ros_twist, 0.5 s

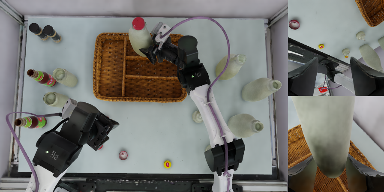R 578 -2 202, 51 81 -27, 84 -54 -5, 44. L 269 113 265, 22 -23 -95, 76 -57 31, 54. Camera 302 1 1008, 11 0 -99, 1 -100 0

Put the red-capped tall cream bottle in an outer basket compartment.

right_twist: {linear: {x: 0.037, y: 0.000, z: -0.006}, angular: {x: 0.04, y: -0.03, z: 0.02}}
right_gripper: {position: 0.030}
left_twist: {linear: {x: 0.026, y: 0.032, z: -0.118}, angular: {x: 0.09, y: 0.16, z: 0.27}}
left_gripper: {position: 0.055}
